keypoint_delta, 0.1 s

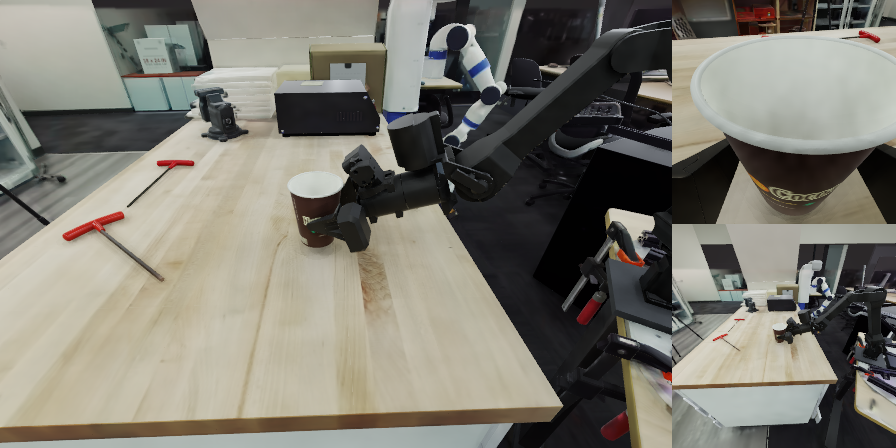R -29 265 426, -92 36 18, 19 0 98, 74. Camera 334, -1 56 83, 100 1 0

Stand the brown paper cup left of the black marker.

R500505500499501494500501503
